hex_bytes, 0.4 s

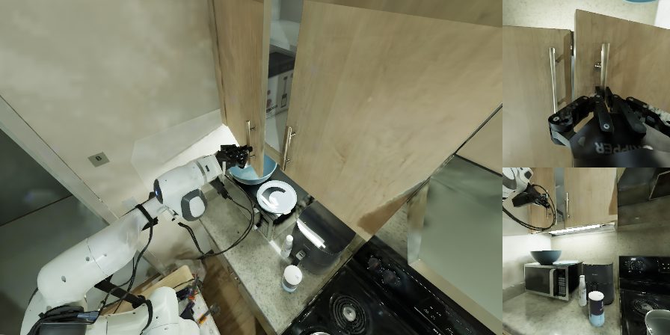R -12 491 566, 74 10 67, -67 2 74, 13. Camera 1208, 0 72 69, 100 0 0

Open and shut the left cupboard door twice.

83192B5EF8F37FB819FFD
